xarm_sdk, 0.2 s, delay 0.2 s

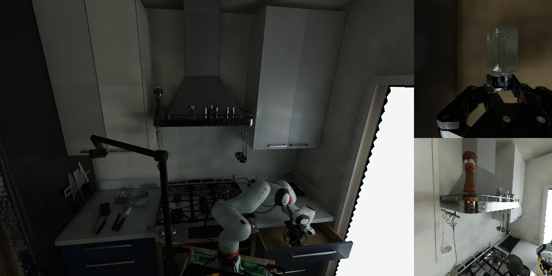R 405 -464 -137, -12 25 -96, 94 34 -2, 35. Camera -803 -41 1051, 94 20 -29, 21 -98 1
arm.set_servo_cartesian([404.7, -463.6, -137.1, -178.6, -16.2, 109.7])
arm.set_gripper_position(343)

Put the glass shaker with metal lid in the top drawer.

arm.set_servo_cartesian([413.3, -467.0, -150.6, -179.7, -15.2, 108.9])
arm.set_gripper_position(1)
